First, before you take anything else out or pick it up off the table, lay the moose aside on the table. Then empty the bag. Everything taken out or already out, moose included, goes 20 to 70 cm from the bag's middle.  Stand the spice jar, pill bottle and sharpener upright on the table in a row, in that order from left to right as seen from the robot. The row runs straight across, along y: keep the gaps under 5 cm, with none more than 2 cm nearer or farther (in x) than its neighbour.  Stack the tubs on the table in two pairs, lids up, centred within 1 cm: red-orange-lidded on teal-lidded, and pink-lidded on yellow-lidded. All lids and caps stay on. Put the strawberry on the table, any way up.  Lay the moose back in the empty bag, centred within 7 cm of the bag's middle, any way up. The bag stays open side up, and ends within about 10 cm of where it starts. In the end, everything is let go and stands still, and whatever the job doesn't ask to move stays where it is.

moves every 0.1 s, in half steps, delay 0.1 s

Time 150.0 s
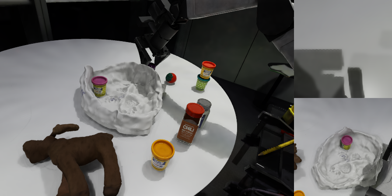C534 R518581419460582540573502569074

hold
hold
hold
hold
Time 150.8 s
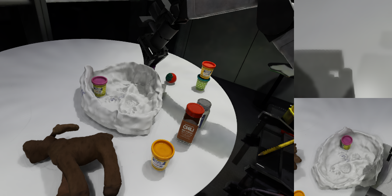C534 R518581419460582541573502569042

R500500500500500500485
R500500500500500500485
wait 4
R500480500
R500458500
R512424486
R523390474502498501490
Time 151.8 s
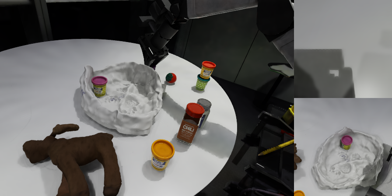C534 R518580419460583540573502569042

R540388457502494501490
R552382444505492503490
R553392442507490507490
R553420442509486509490
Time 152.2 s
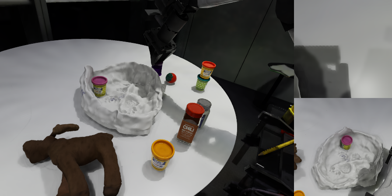C534 R526572411463585537572501569042

R548444446510484510490
R546460449510484510490
R542462451509484511490
R538458453512482514490
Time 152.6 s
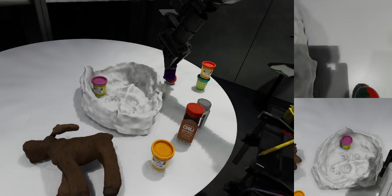C534 R537570400463587533569502573042

R535454454514482515490
R536456452514482515490
R536458452514482515490
R536462452512482514490
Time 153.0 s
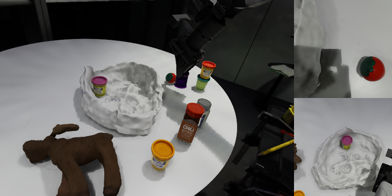C534 R547571389460586530564503577042

R539468452512484514490
R537472450512482511490
R538476449512482511490
R537482450512482511490
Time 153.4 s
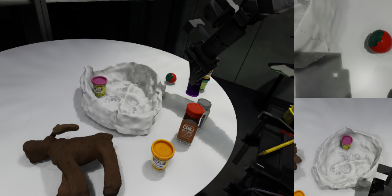C534 R556571379457586528559503581042

R539490452511484512490
R535494456509486511490
R520488472510488510490
R505494486510490510490
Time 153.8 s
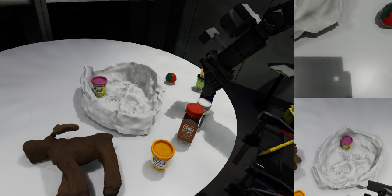C534 R565575369455585526554504584042

R498498496512490511490
R498504496510492510490
R498502496510492510490
R494494501510494510490
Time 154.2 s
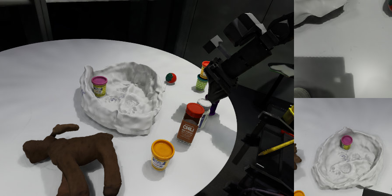C534 R568579366454586524552504585042

R488484506511494512490
R485484511511496512490
R488490511510496510490
R490496508509496509490
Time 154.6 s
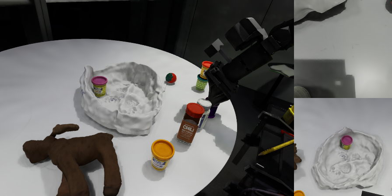C534 R568581366452584525551503586042

R492500504505496506490
R496504502505496503490
R498504499
R500504497
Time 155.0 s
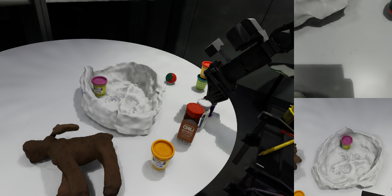C534 R566581367450582528551502586042

R503504495
R503504495
R505504493
R505504493
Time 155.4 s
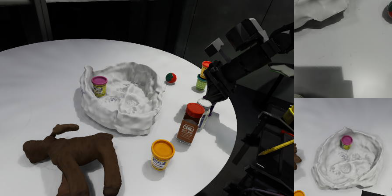C534 R566581368449581529551502586042

R505504493
R505504493
R505504493497498498526
R505504493497500498526
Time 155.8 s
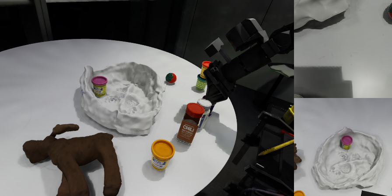C534 R566581368449581528550501586043

R505504493497500498522
hold
R496492502
R495492504
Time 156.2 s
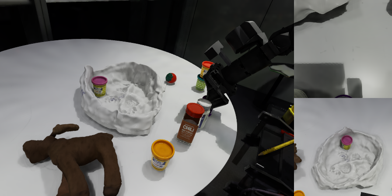C534 R567582366450583527550502587067

R495492504
R494492505
R494492505
R494492505
R494492505
R494492505
R494492505
R495492504
R496494502
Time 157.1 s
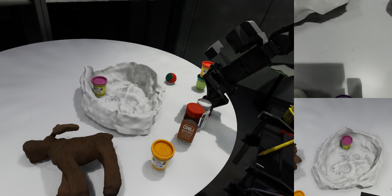C534 R567582366450583527550502587067

R499496502
R499496502
hold
hold
hold
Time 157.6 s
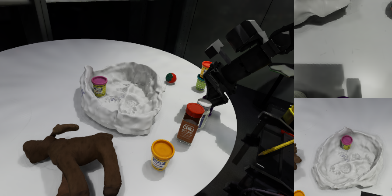C534 R567581367450582527550502587067

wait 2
R500480500
R500460500
R501422496
R505398489
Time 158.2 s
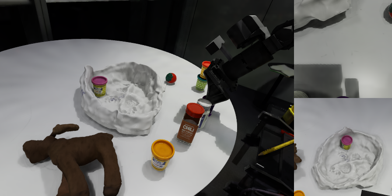C534 R566577367449582528550502587067

R491392479498498499500
R474400467495496497500
R454444468492496494500
R442480471491498491500
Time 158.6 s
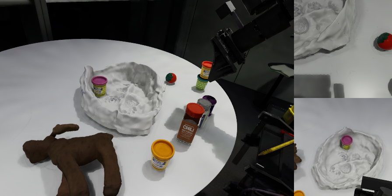C534 R560556368443577531548500588067

R441508483491502489500
R434526493492504490500
R427526503496504495500
R421522508
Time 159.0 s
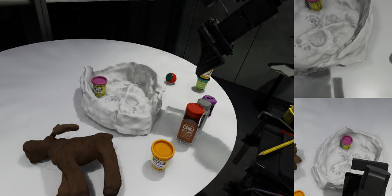C534 R549553364444579526545503589067

R412516514502504501500
R405512517505502503500
R404510515505502506500
R405514514505502506504
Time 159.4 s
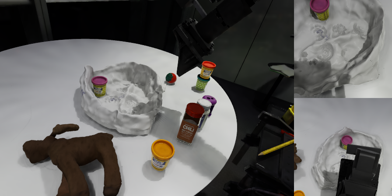C534 R536555365444579524544504590067

R403516513505502506500
R405518514505502503500
R403518513505502503500
R403520513505500503500
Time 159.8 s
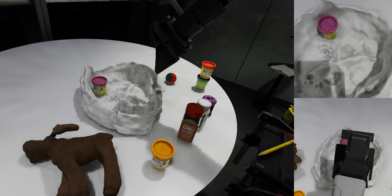C534 R521556366441577525542503591071

R407522511505500503500
R413524510
R424524508503502502500
R437524507
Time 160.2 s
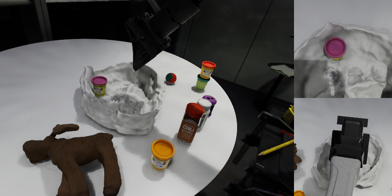C534 R506556368438574525541503591071

R452528505501502498500
R461530504
R477532501
R482534497499502494500
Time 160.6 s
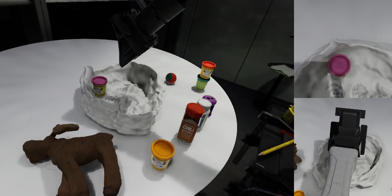C534 R498555369436572526540503591071

R485534497500502493500
R482534497500500493500
R480536498500500493500
R482536497500500493500
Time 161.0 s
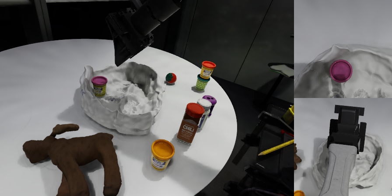C534 R495555369435571526540503592071

R482538497500500493500
R490538498499502492500
R495538497499502492500
R500536497499502492500
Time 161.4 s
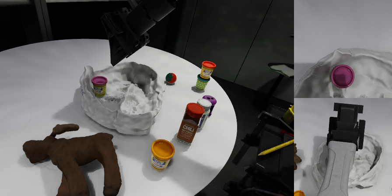C534 R492555369434571526540503592071

R501536496499502492500
R501536496499502492500
R501536496500502493500
R501532496500502493500
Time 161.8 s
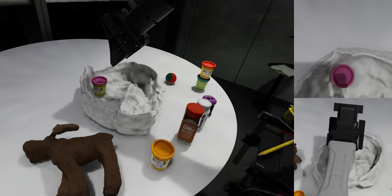C534 R492556369435572526540503592071

R500522497
R501512498
R502504501
hold
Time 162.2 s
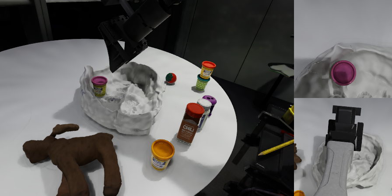C534 R492560369437573526540502591071

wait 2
R485508507
R470516515
R446528525
R432534531
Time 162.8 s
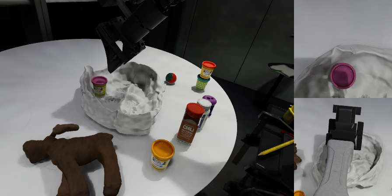C534 R489561370437573527541502591071

R440530529
R451536524
R462540520
R467540516
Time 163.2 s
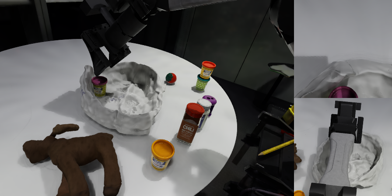C534 R479568374437573527541502591071

R478542511
R488536506
R494528505
R490518508
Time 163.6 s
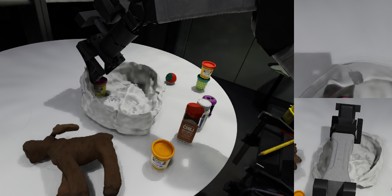C534 R476575375438574526541502591071

R488514506
R487514508
R487516508
R490516508
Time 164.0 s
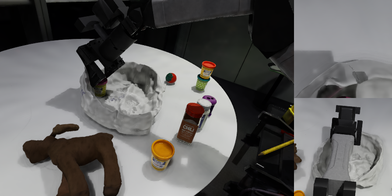C534 R476578376439575526541502591071

R491520506
R492518504
R495518504
R498516503
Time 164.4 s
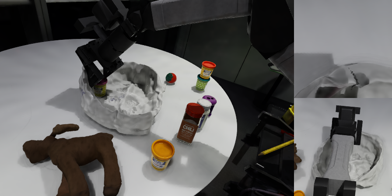C534 R475579376438574526541502591071

R499514504
R498512503
R498512503
R499512502
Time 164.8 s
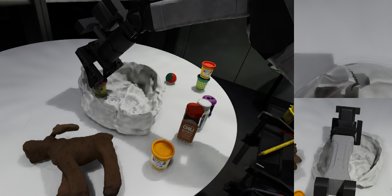C534 R474579376437573527541502591071

R500510500
R501506498
R501504498
hold
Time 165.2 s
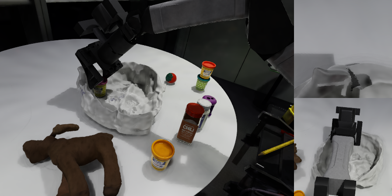C534 R474581376437573527541502591071

hold
hold
hold
R500500500500500500460
R502500501500500500460
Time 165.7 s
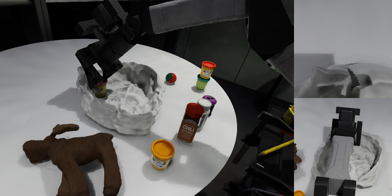C534 R474581376437573527541502591064

R502500501500500500473
R501500498500500500484
R501500498498500499484
R501500498498500499484
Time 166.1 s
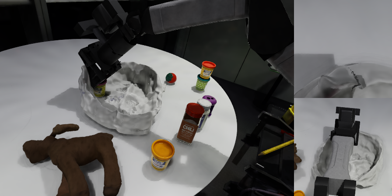C534 R474581376437573527541502591048

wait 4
R503478500
R503458500
R512422486
R518388478502498504490
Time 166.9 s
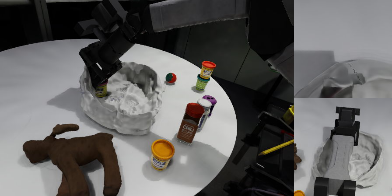C534 R476580376439575526541502591048

R534382463503496507490
R544366455504494512490
R541366448506492516490
R536386445508490520490
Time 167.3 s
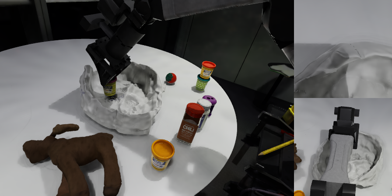C534 R485574370444579523540502592048

R536410442508488520490
R537430443506488519490
R535434444506488519490
R532432447507488522490
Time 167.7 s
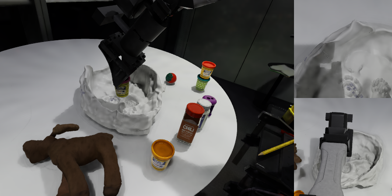C534 R496568360444580520536502593048

R531428446507488525490
R531426446509488526490
R531428446508488527490
R531434446507488525490
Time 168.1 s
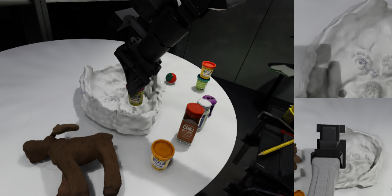C534 R506567350443580517531502595048

R534438445506488523490
R535442444506488523490
R536446442506488523490
R537448443505488521490
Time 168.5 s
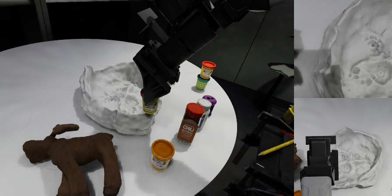C534 R516565341441579514526502597048

R537448443505488521490
R538450446505490521490
R542454444503492520490
R542456444502492518490
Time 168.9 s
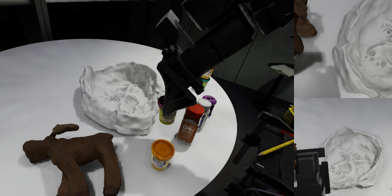C534 R526563331439579510518502598048

R544460445502494518490
R544464451501496516490
R543470457502496514490
R534472465501498513490
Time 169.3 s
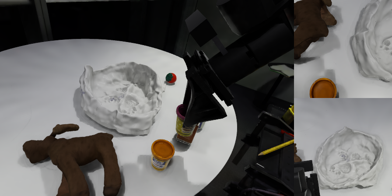C534 R534561321436576506512502599048

R528476474502500511490
R524478480500502510490
R512478489500502510490
R511480491500502510490
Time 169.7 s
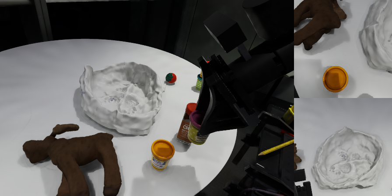C534 R539560316435576504509502600048

R509480491500502510490
R511480488500502510490
R511478488500500510490
R510478490500502510490
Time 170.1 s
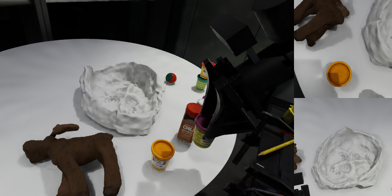C534 R541560314435576504509502600048

R511478491500502510490
R507480493500502510490
R504482498500502510490
R500482500500502510490
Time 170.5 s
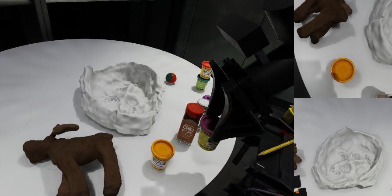C534 R543559312435576504508502600048

R499482502500502510490
R497480500500502510490
R497480500500502510490
R496482499500502510490
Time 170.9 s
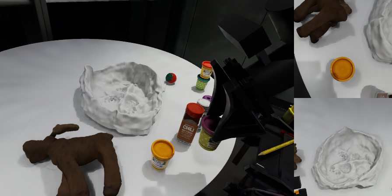C534 R543559313435575504508502600048

R496488499500502507490
R496496499
R494498501
R493496500
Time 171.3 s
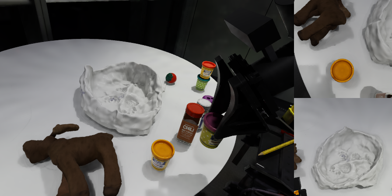C534 R544557313433574505509502600048

R493496500
R496496499
R497498500
hold
